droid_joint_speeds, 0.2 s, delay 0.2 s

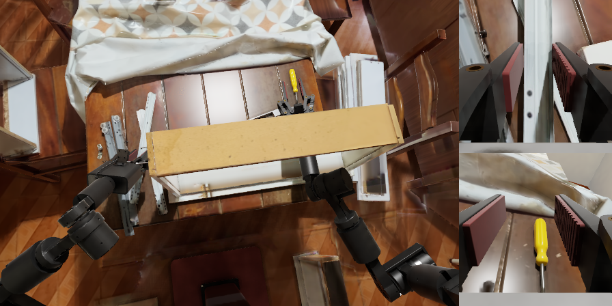R joints -89 96 91 -110 -39 43 32, 672 -280 82, 96 -11 -26, -3 -96 26, 44. L joints 57 83 -64 -109 -14 91 -48, 516 208 56, 50 -23 -83, -26 -96 11, 25. Camera 259 60 994, 23 -12 -97, -15 -99 8

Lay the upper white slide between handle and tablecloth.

[0.00, 0.00, 0.00, 0.00, 0.00, 0.00, 0.00, 0.47, -0.46, -0.26, 0.04, 0.75, -0.74, -0.47, 1.41, 1.00]
